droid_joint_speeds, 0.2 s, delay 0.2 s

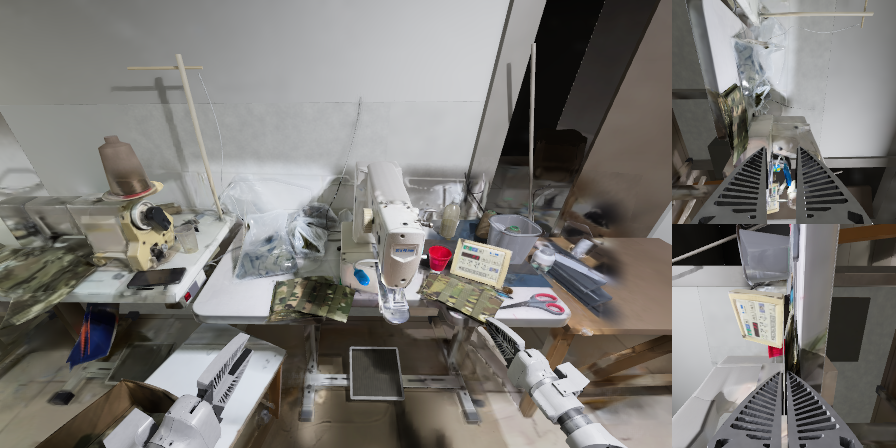R joints -56 -9 38 -63 72 -48 38, 560 -397 24, 98 20 -1, -1 1 -100, 3. L joints 116 34 -5 -130 -112 -2 -28, 373 210 174, 95 -30 0, 0 0 100, 38. Base. Camera 42 23 646, 86 1 -50, 1 -100 -1

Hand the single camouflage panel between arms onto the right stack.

[0.00, 0.00, -0.01, 0.01, 0.00, 0.01, 0.03, 1.00, 0.00, 0.00, 0.00, 0.00, 0.00, 0.00, 0.00, 0.67, 0.000, 0.000, 0.00]
